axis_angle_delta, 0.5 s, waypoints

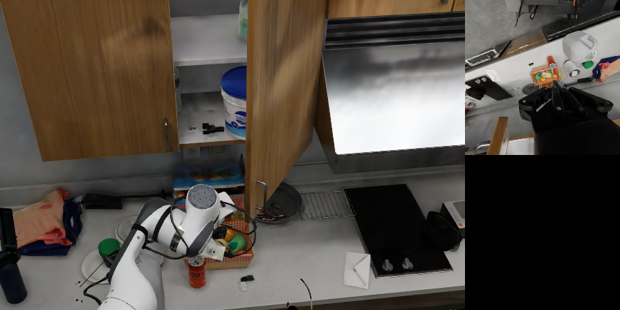R 320 -105 444, 42 11 -90, -1 99 11, 0. Camera -816 -408 1701, 76 15 -63, 19 -98 0

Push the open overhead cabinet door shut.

position: -2.9 -13.3 15.3; rotation: 0.64 -0.77 0.04 16.3
